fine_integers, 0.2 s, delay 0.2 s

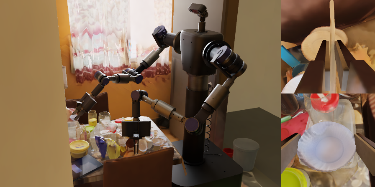R 790 -123 130, 71 6 -70, 8 -100 0, 70. L 526 357 84, 12 34 -93, 94 -33 0, 7. Camera 978 1677 932, -32 -88 -34, -94 34 0
78983,-12289,12954,-28636,-1134,-12010,6952,52605,35714,8354,-23606,-16752,-4389,672

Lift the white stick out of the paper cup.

79482,-12218,12376,-28587,-1134,-12083,6874,52603,35715,8359,-23610,-16748,-4387,422
